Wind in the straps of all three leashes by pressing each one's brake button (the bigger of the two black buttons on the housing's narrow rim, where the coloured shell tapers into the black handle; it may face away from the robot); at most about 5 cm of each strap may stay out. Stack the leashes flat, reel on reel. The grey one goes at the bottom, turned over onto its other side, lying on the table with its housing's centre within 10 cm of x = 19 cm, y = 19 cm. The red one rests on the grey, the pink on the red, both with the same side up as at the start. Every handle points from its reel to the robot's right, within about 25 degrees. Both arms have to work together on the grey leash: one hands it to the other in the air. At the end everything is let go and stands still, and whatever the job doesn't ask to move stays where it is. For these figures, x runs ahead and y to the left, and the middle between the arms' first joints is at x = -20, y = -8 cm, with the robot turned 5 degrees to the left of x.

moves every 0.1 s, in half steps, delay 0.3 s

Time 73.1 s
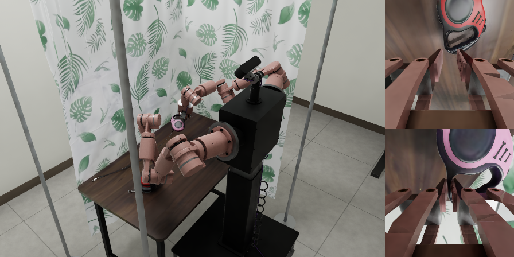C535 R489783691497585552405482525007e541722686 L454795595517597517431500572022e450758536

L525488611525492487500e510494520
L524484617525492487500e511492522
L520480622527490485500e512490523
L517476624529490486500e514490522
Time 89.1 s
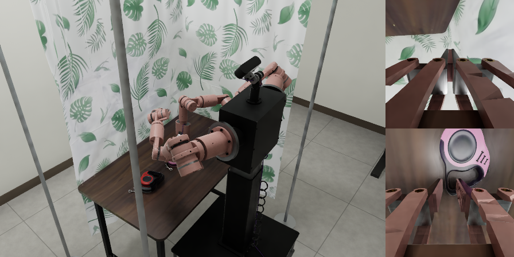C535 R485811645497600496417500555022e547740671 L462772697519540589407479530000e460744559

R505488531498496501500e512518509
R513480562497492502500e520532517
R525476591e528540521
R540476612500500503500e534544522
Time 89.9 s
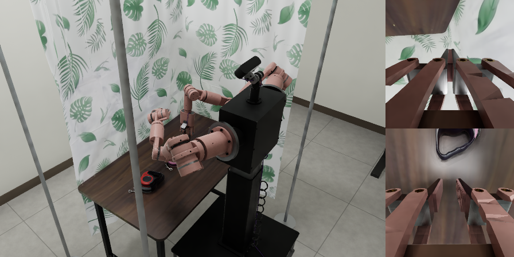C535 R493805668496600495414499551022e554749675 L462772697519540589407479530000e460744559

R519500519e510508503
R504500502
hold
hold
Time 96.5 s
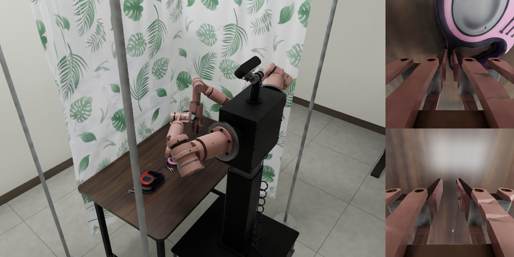C535 R504803685497600495416500555022e559755678 L486821644514597519418501557008e475746564

L495474496
L495474496
L495476496
L495476496
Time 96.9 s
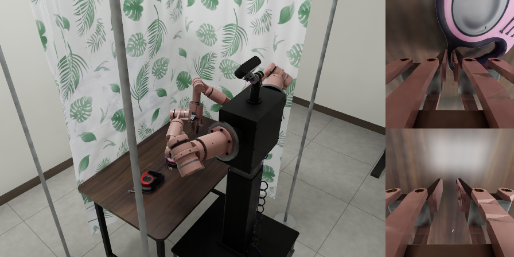C535 R504803685497600495416500555022e559755678 L486816643514597519418501558008e475746563

L496474495
L496472495
L495474496
L495474496
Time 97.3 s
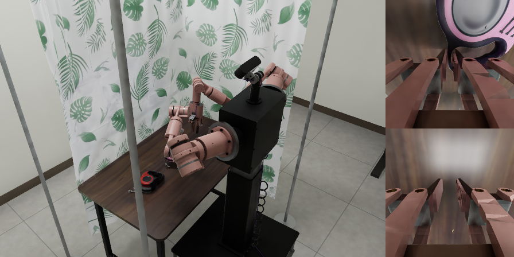C535 R504803685497600495416500555022e559755678 L485810642514597519418501558008e474745564

L496474495e509496506
L498474497e511496504
L498474497
L495474496
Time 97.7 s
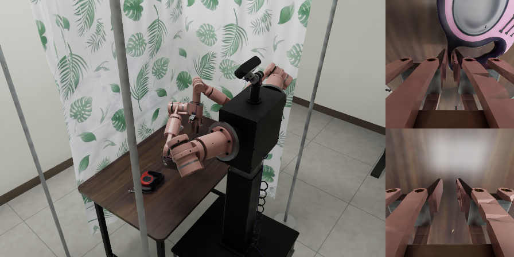C535 R504803685497600495416500555022e559755678 L483805640514597519418501558007e473744564

L495474496
L495474496
L496474495
L496472495
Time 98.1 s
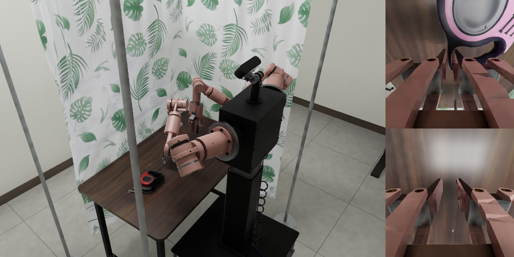C535 R504803685497600495416500555022e559755678 L483799640514597519418501558007e474743565

L496474498
L497486500
Le510500503
Le511502502
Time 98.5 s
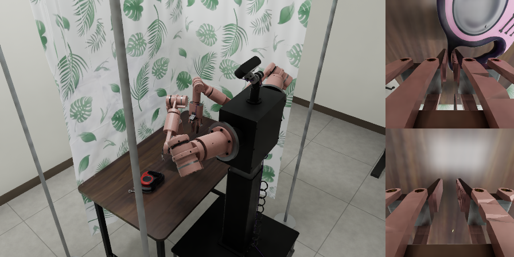C535 R504803685497600495416500555022e559755678 L482793639514597519418501558007e473742566

hold
hold
hold
L494500495e498504497
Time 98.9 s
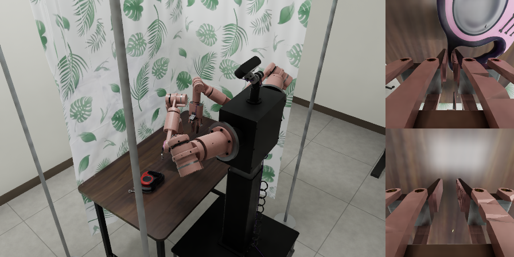C535 R504803685497600495416500555022e559755678 L481792639514597519418501558007e474741566

L478502477499502498493e483512487
L458502454498504494493e467522475
L440502432498504494493e453530463
L427500415498506494493e443536450
L419498400499510496493e439536441
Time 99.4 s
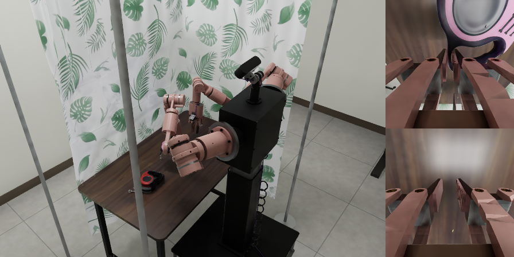C535 R504803685497600495416500555022e559755678 L478792635516597518419502559007e471743564

L418494392502510499493e441534434
L423494388502512503493e445530431
L429494391500514507493e450524435
L440492402499512508493e460516442
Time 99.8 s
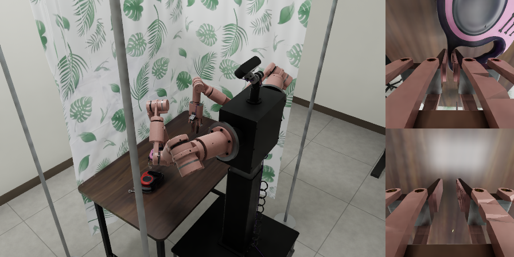C535 R504803685497600495416500555022e559755678 L463791615521596516424505564007e459749553

L455492426500508507493e470510455
L474496457501506504493e483506473
L491500484e494502489
L498500497
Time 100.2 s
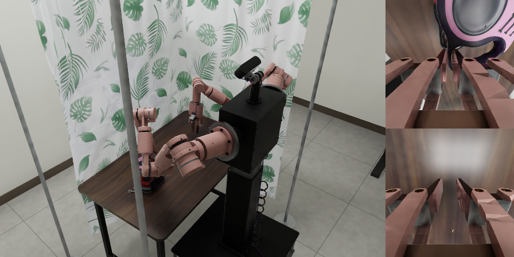C535 R504803685497600495416500555022e559755678 L449789593518597515430502572007e449754541

hold
hold
hold
hold
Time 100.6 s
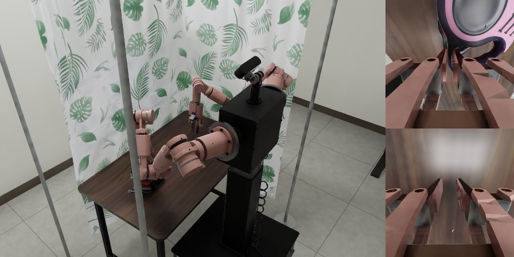C535 R504803685497600495416500555022e559755678 L447789589517598514432501573007e448755538

L507512502
L512522503
L513524501498500501493
L514522502e489506481
L512520503e485504479
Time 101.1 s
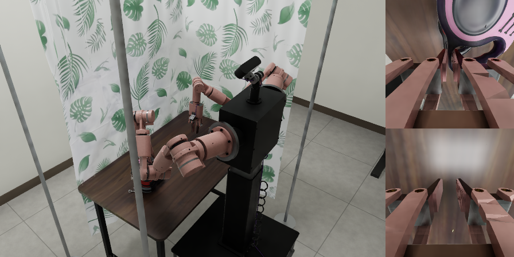C535 R504803685497600495416500555022e559755678 L447790589517598514432501573007e448755537

L509520498
L510518500
L508516501
L507512502498500501493
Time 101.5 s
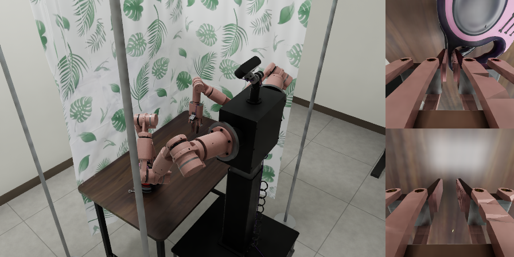C535 R504803685497600495416500555022e559755678 L450795590516598514432501573007e447757534

L507512502
L506510501
L504508499e494502492
L503510500e494502492
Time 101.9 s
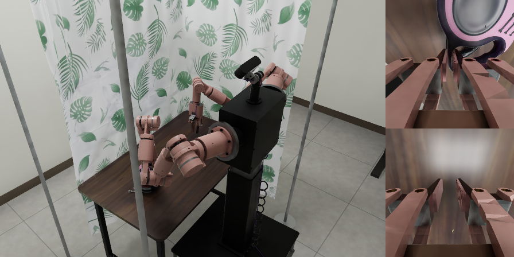C535 R504803685497600495416500555022e559755678 L452798590516598513432501573007e449759533

L502510499
L503508500
L502508499
L502508499
